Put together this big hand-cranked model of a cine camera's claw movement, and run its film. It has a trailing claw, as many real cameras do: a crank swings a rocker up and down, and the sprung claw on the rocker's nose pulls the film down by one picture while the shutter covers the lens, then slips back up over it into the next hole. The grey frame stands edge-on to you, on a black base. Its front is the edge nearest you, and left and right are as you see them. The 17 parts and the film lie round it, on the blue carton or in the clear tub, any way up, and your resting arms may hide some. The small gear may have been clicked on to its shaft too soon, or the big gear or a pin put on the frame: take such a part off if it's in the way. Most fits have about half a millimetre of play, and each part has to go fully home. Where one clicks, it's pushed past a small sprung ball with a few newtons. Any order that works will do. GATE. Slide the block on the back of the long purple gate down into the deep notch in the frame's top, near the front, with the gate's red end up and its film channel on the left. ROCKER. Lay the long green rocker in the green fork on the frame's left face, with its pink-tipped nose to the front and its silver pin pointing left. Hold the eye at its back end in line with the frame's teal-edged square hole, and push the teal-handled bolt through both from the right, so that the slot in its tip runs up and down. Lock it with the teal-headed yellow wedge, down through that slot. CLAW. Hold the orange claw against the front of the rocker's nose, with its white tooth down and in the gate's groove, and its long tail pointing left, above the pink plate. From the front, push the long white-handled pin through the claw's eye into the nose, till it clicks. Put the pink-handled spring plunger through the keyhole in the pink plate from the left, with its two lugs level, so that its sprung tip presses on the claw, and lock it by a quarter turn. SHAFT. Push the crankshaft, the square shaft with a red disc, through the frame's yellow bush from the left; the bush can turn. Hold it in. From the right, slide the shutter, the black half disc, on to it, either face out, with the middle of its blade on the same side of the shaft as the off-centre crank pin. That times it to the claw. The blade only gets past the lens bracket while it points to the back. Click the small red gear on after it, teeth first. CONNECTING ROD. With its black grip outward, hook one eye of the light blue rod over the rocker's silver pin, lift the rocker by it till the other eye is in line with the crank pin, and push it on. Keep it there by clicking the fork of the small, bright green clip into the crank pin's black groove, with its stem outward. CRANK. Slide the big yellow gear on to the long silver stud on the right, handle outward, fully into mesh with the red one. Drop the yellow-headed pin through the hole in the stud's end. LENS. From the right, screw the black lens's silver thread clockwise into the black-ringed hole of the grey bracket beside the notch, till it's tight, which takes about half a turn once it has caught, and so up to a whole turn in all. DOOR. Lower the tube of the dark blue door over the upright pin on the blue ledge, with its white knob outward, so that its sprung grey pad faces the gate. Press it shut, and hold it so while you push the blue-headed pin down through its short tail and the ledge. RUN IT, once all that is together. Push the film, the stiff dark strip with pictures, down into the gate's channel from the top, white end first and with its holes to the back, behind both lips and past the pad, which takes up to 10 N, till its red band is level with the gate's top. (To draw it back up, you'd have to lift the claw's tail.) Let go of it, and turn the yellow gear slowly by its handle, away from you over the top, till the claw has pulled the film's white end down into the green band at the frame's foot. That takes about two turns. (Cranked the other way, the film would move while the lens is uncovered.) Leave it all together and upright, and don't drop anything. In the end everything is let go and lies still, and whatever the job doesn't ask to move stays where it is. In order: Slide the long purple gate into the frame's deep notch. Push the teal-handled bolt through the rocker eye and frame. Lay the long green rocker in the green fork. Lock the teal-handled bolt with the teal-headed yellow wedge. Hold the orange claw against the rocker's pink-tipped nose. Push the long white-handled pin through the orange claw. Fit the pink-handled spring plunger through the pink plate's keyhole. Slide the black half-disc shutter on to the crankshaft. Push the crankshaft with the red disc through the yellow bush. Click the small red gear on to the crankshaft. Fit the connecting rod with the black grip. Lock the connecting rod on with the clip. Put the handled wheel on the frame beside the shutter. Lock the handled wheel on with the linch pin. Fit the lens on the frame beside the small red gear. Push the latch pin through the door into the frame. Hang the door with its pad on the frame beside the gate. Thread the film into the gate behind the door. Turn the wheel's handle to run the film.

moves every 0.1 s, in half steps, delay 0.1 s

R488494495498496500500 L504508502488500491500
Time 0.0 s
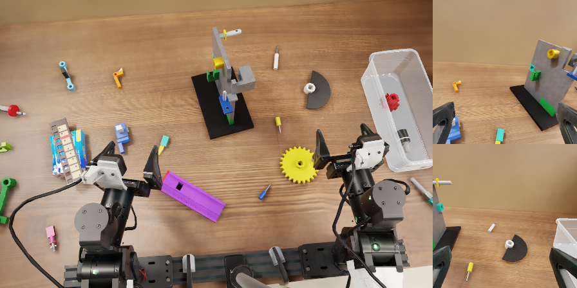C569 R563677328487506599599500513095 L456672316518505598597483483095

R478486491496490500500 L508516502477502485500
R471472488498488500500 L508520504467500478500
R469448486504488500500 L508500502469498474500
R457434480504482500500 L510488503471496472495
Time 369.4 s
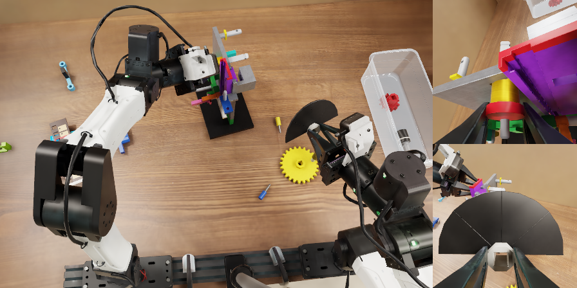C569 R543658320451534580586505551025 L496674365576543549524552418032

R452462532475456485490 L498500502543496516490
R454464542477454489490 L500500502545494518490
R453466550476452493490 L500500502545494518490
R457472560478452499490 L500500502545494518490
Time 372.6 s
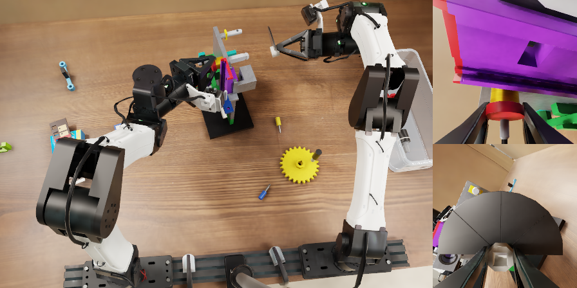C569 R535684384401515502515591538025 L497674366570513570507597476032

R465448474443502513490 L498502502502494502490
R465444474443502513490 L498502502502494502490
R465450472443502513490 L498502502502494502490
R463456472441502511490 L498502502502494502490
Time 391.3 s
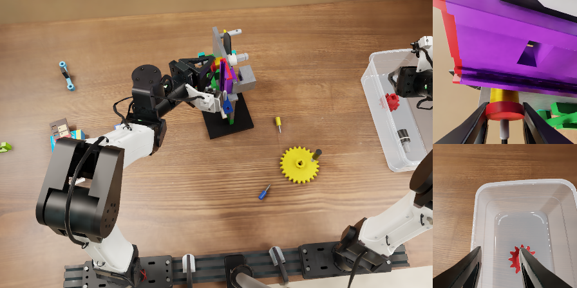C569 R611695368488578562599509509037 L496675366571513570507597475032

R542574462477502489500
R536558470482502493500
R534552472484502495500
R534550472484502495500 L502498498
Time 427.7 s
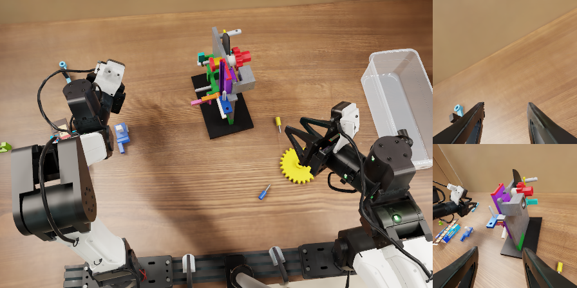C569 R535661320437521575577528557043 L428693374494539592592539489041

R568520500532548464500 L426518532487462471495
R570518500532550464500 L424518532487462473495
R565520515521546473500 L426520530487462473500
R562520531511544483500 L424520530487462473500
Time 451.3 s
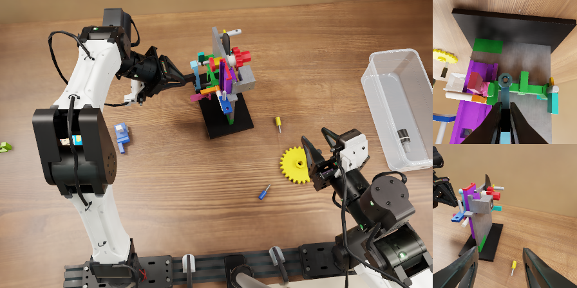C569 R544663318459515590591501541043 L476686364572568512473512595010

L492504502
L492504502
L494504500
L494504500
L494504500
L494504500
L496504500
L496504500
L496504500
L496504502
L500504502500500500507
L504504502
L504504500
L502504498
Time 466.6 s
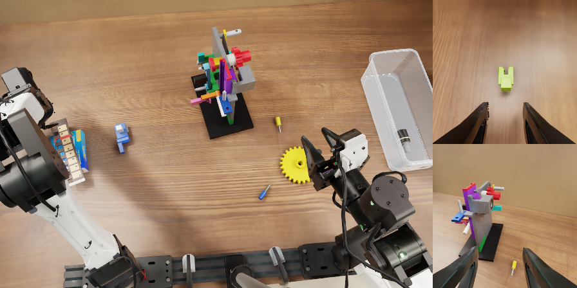C569 R544663318459515590591502541043 L365711337432573489485501599033

hold
hold
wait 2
L488512501500498498500
L478520503500496498500
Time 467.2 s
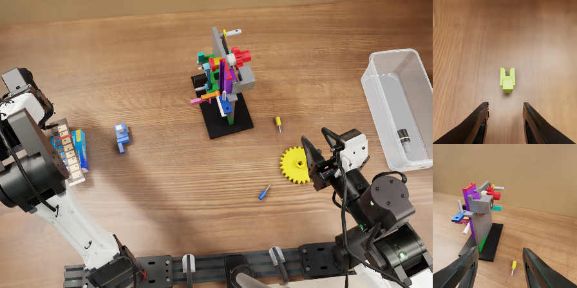C569 R544663318459515590591502541043 L365711337432572489485501599033

L472524503
L469514510
L471500519508500502500
L475496521508500502500
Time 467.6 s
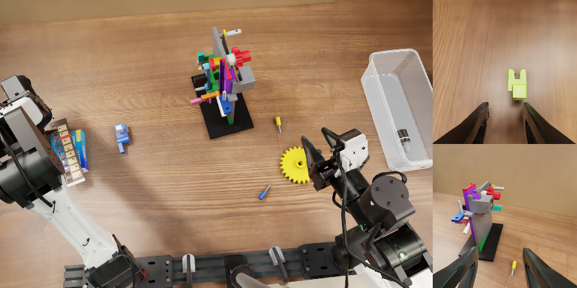C569 R544663318459515590591502541043 L361717334433573485482504598033

L481496519506500502500
L481496519506502500500
L479496519508502500500
L477496519508502500500
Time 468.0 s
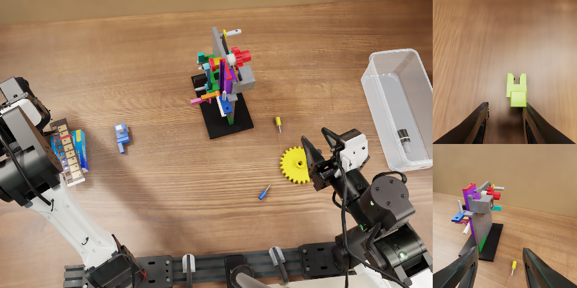C569 R544663318459515590591502541043 L360719334433573485482504598033

L479498519506502500500
L485496519506502500500
L489492521508502500500
L491492520508502500500
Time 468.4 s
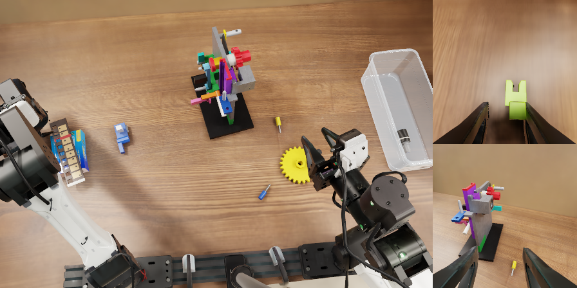C569 R544663318459515590591502541043 L358720334433572485482504598033

L491492520506502500500
L493492518
L493492518
L493492516
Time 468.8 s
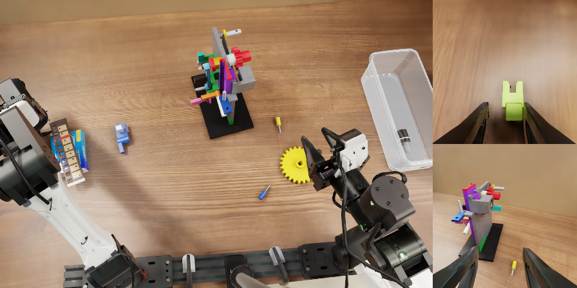C569 R544663318459515590591502541043 L358719335432572486482502598033

L495494510
L498498504
hold
hold
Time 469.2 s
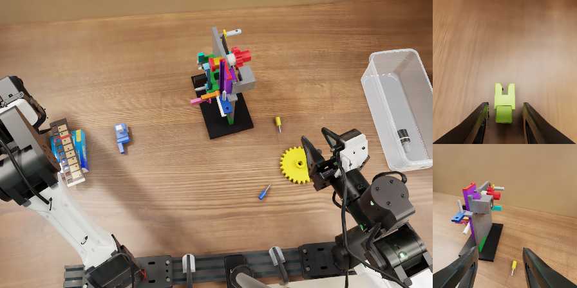C569 R544663318459515590591502541043 L357719336432573488483501599033

hold
hold
L500500500500500500466
L500500500500500500466
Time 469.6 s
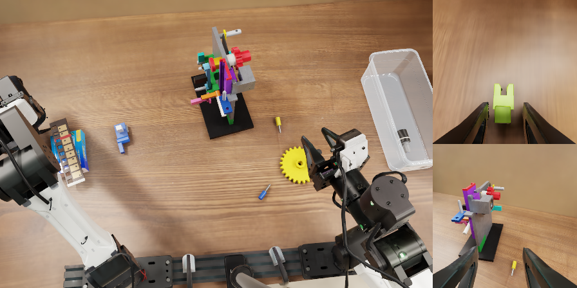C569 R544663318459515590591502541043 L357718337432573488483501599012

L500500500500500500489
L500500500500500500490
L500500500500500500490
L500500500500500500490
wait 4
L504478502
L506458506
L521436525510502499490
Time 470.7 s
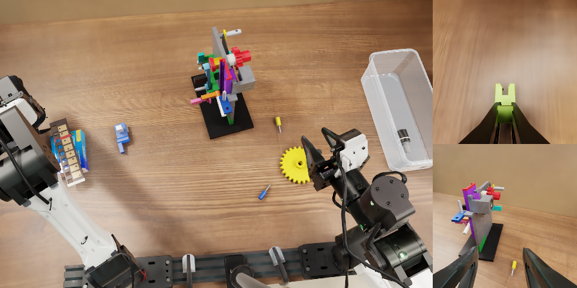C569 R544663318459515590591502541043 L358718336434574486483504598011

L534414546522504497490
L553414563534504494490
L564418577542504492490
L572436576543504490490
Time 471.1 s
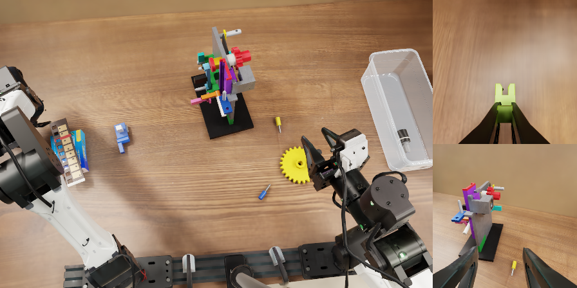C569 R544663318459515590591502541044 L363710341437577493486497599011

L581448552535504484490
L588448535531504478490
L593444525529504475490
L597446519527506473490
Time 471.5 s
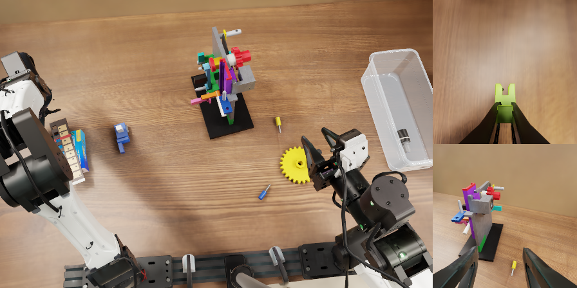C569 R544663318459515590591502541044 L375704348445583505488486598011

L603456513524506471490
L608464508520508469490
L580476504515504477490
L580476502515504477490
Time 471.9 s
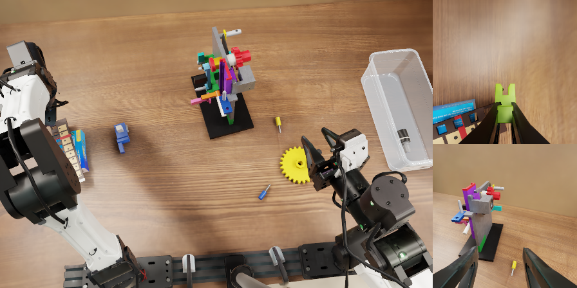C569 R544663318459515590591502541044 L387698351457589515490479597011

L588474499515506475490
L602468499518508471490
L608460504520508469490
L608462502520508467490
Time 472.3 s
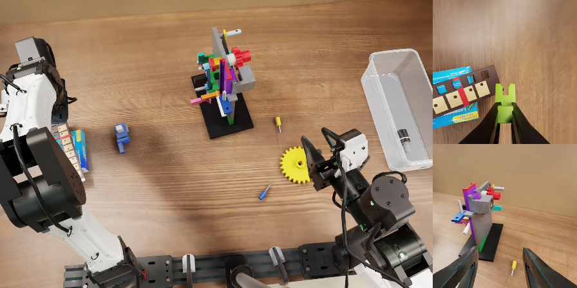C569 R544663318459515590591502541044 L399694352468592522491474596011

L610466502518508467490
L610468500518508467490
L610468498516508465490
L610468496516508465490
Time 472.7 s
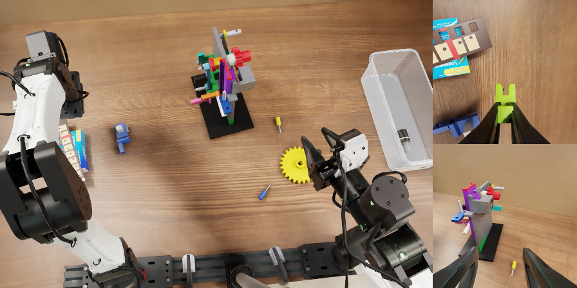C569 R544663318459515590591502541044 L413689354483593531491467594011

L610468496516508465490
L612468494514508465490
L611468492514508465490
L611468492514508465490
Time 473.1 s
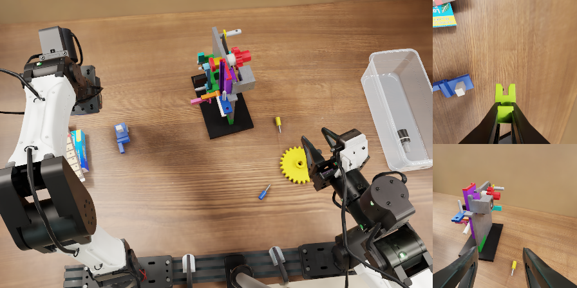C569 R544663318459515590591502541044 L427684356498592539491461592011

L609468492514508465490
L608466494514508463490
L579474492509504472490
L581474492509504472490
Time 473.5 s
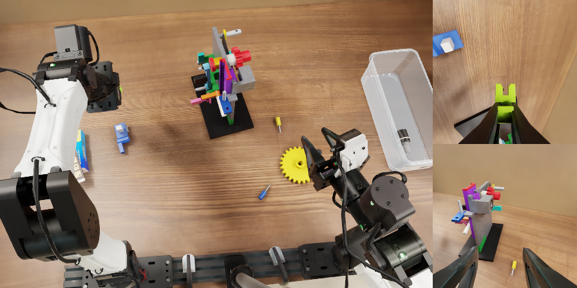C569 R544663318459515590591502541044 L440680357513589545489457589011

L587470492512506471490
L600466493514508467490
L607462492514510465490
L607462490514510465490
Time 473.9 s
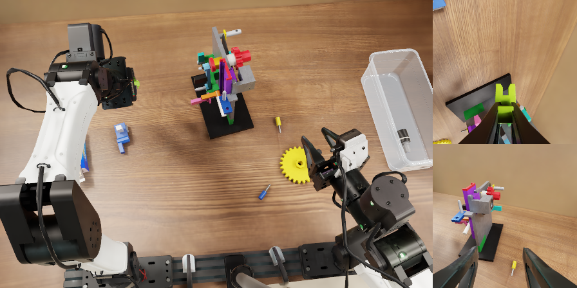C569 R544663318459515590591502541044 L452676359525583550487452587011

L607464488512510463490
L605464485510510462490
L605464483510510462490
L599466483508510464490
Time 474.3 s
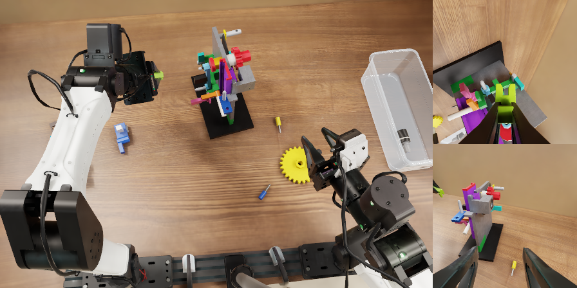C569 R544663318459515590591502541044 L467671361539573556484446583011

L571476478503506472490
L561480477501506476490
L557480479503506478490
L559478481505506478490
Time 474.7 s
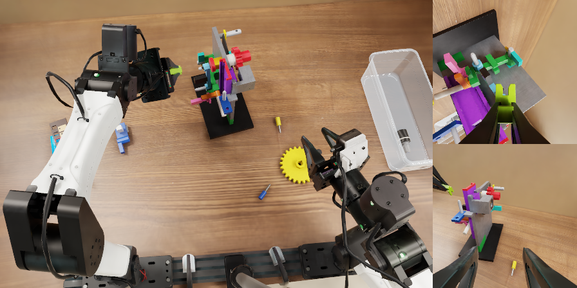C569 R544663318459515590591502541044 L476668362548566557481444581011

L553482479503506480490
L543486476501506484490
L535492480499506486490
L531496484501504488490
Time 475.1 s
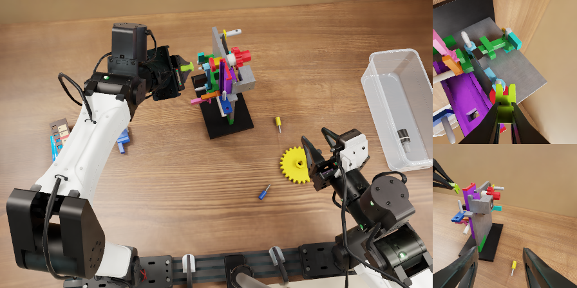C569 R544663318459515590591502541044 L481666362553562558478444580011

L529502487501504488490
L531508486499504490490
L529512487497506490490
L529516487497506490490
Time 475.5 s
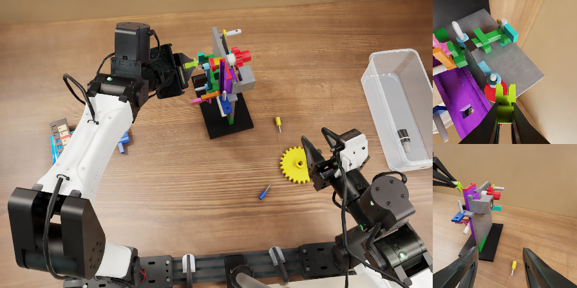C569 R544663318459515590591502541044 L483664363555558560477442578011

L523518485494506492490
L521522481492504494490
L519518481492504496490
L517518481492504496490
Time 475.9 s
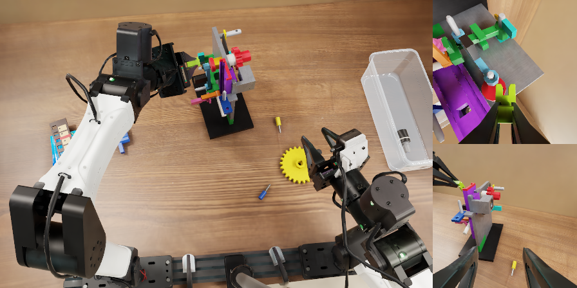C569 R544663318459515590591502541044 L484665364556557560476442578011

L515518483494504496490
L515516483494504496490
L513512485494504496490
L509502490
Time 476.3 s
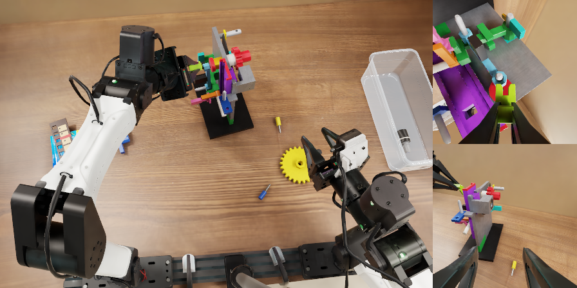C569 R544663318459515590591502541044 L486667362557558558477444580011

L504500494
L502498496
hold
L500496500
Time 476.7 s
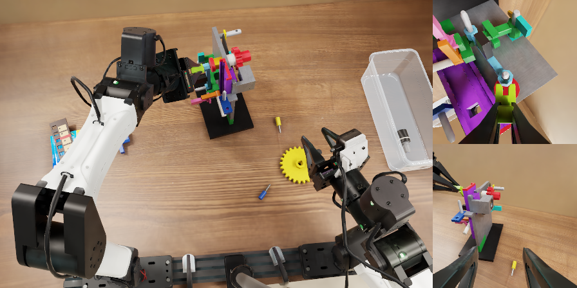C569 R544663318459515590591502541044 L486667361558558557477445580011

hold
L496498502
L494500506500498500490
L494502508
L494504508
L500506508
L504508508500500498490
L504512508
L506516506
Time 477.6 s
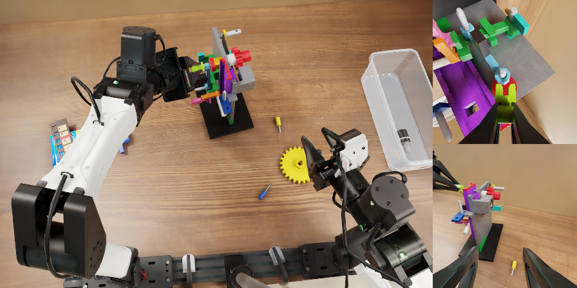C569 R544663318459515590591502541044 L487666362559557558476444579011

L506518506
L508516506
L506514506
L502512506
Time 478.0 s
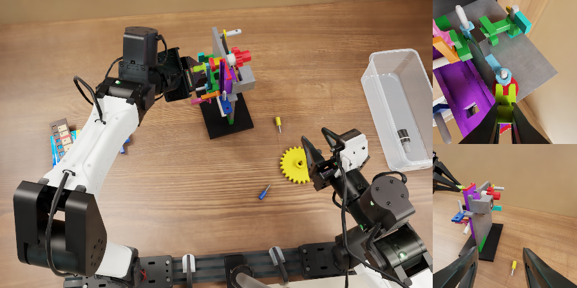C569 R544663318459515590591502541044 L488667362559557557476445580011

L500510506
L500510506
L498508506
L498504504
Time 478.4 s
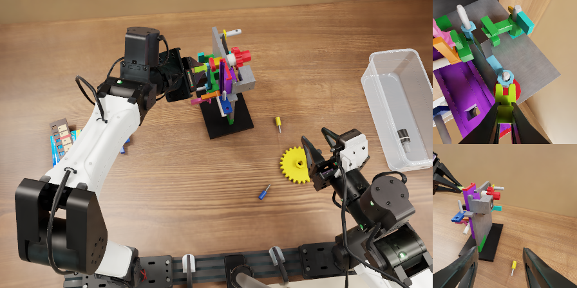C569 R544663318459515590591502541044 L488668363559557556476445580011

L498504504
L498502504
L498502504
L498502504
L498502504
L498502504
L498502504
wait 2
L500498502
L502496500498498502490
L496496500
L490494499
L486494499
L482494497
L484496497
L482498497
L482500497
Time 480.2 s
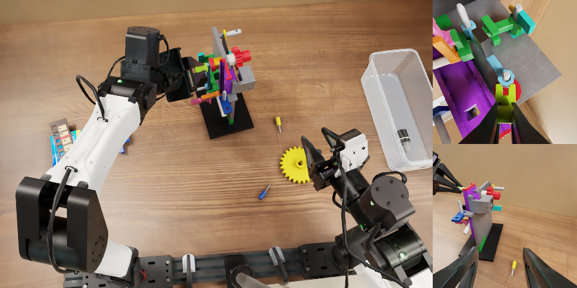C569 R544663318459515590591502541044 L488668363560557556476446581011

L482500499
L482502499
L484504499
L488504499
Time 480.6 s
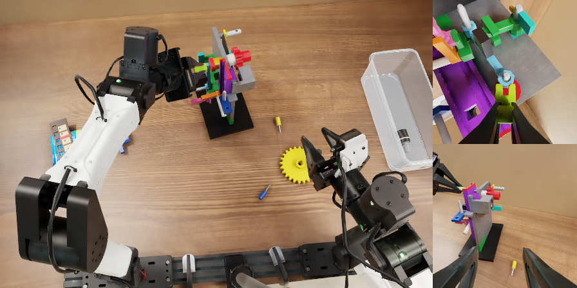C569 R544663318459515590591502541044 L488668363561557556476446581011

L492504498
L492504498
L492504498
L492504498
L492504498
L492504498
L492504498
L492504498
L492504498
L492504498
L492504500
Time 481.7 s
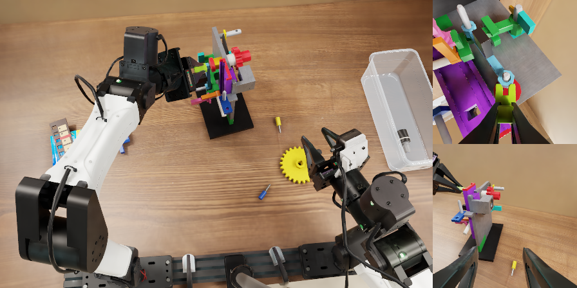C569 R544663318459515590591502541044 L488668363560557556477446581011

L492504500
L494502500
L494502500
L494502500
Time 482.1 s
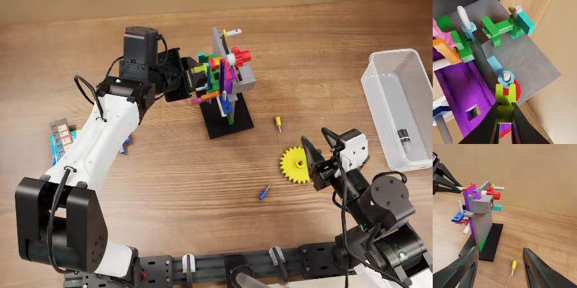C569 R544663318459515590591502541044 L488668362560558556477446581011

L496502500
L498504500
L498504500
hold
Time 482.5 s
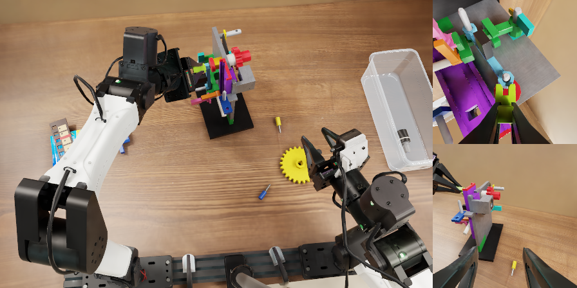C569 R544663318459515590591502541044 L486670362557559557476446581011

L510492499502506498490
L516490497502508496490
L516490497502508496490
L514490497502506496490
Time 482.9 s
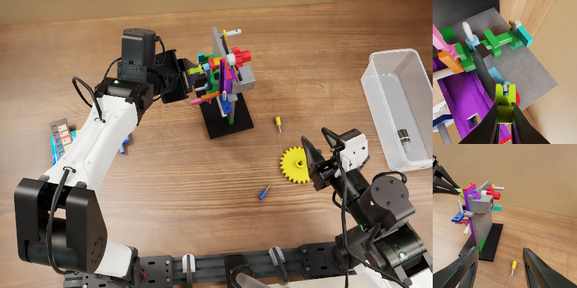C569 R544663318459515590591502541044 L485670363556560557476446581011

L512490499502506496490
L510490499502506496490
L510490499502506496490
L510490501502504496490
L510490501
L510492503
L512492503
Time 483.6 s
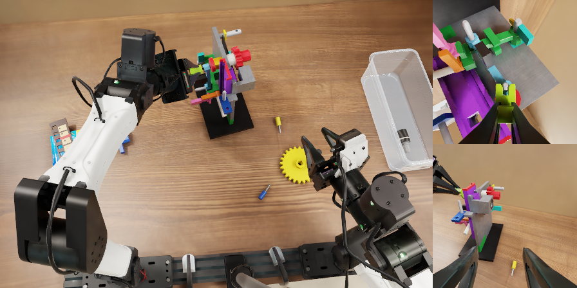C569 R544663318459515590591502541044 L485670363557559557476446581011

L512492503
L514492505
L516492505
L516492505
L516492505
L518492505
L518492505
L516492505
L516492503
L516492503
L516492503
L516492503
L516492503
L516492503
L512494503
L508496502500502498490
L504498500
L502500500500500500490
L498498502502502498490
L494498502
L498496500502504496490
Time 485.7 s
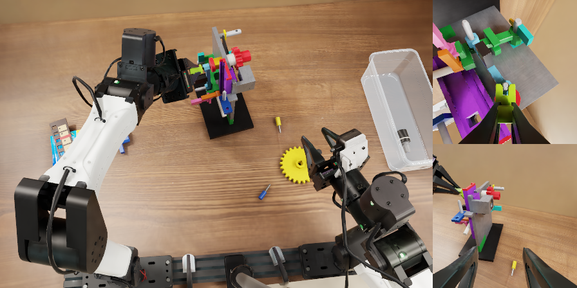C569 R544663318459515590591502541044 L485670363557559557476446581011

L502496498
L496496500
L494498500
L492498502
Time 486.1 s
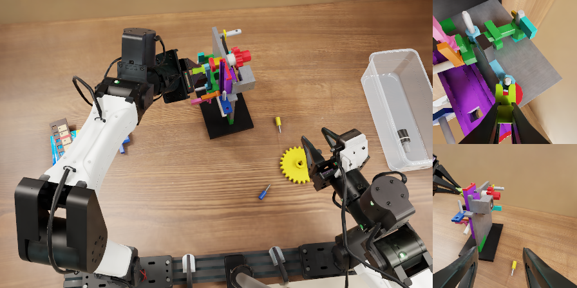C569 R544663318459515590591502541044 L487669362560558555477447581011

L492498502
L492498502
L494498502
L494498502
L494498502
L494498502
L494498502
L494498502
L494498502
L494498500
L496498500
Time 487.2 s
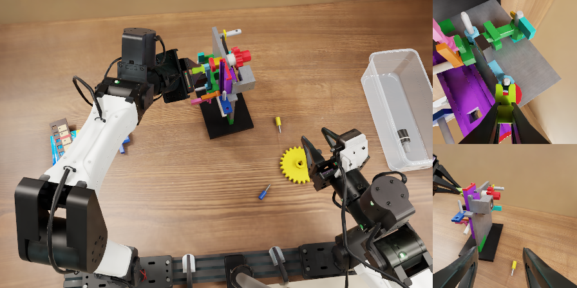C569 R544663318459515590591502541044 L486669362560558556476446581011

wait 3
L500498500
L504498500500500502490
L504500502
L506500502
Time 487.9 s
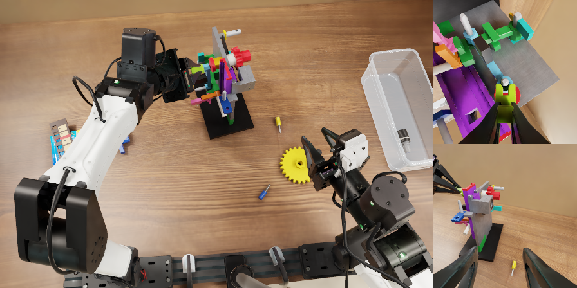C569 R544663318459515590591502541044 L486669363559558556476446581011

L508500502
L510498503
L508498502
L508498504
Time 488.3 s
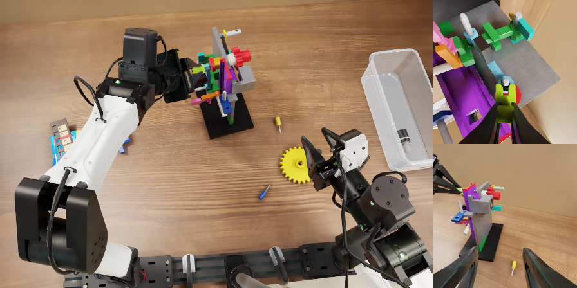C569 R544663318459515590591502541044 L487669362558558556477446581011

L508498504
L508498504
L508498504
L506498504
L506498504
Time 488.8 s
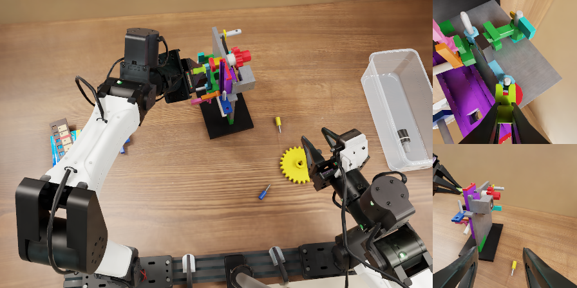C569 R544663318459515590591502541044 L487669362558559556477445581011

L504498506
L504498506
L502500504
L502504502
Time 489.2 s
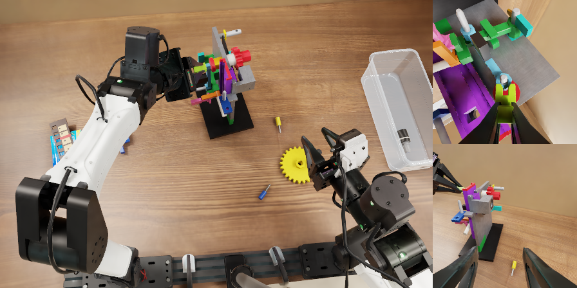C569 R544663318459515590591502541044 L488669363558558557477445580011

L502504500
hold
hold
hold
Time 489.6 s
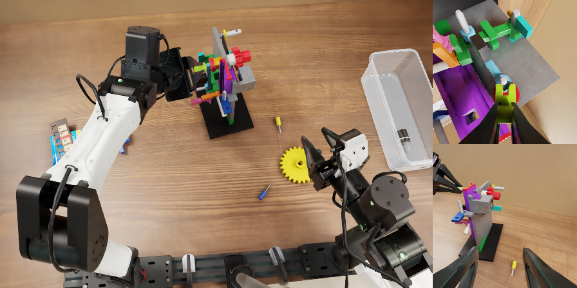C569 R544663318459515590591502541044 L488669363558558557477445580011

L496504500498498500507
L490504501
L490504501
L492506504
L492506504
L492506504
